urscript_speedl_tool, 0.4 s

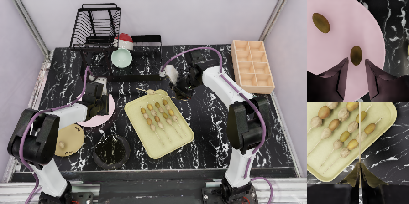R 94 826 538, -54 83 15, 27 0 96, 2. L -239 922 538, 4 77 64, 100 0 -6, 30. Camera 956, -1 85 53, 100 1 0

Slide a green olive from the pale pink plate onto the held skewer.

speedl(in_tool([0.000, 0.000, 0.000, 0.00, 0.00, 0.00]), a=5) # right
rq_move(255) # right
speedl(in_tool([0.000, -0.001, 0.000, 0.00, -0.01, 0.00]), a=5) # left
rq_move(168) # left
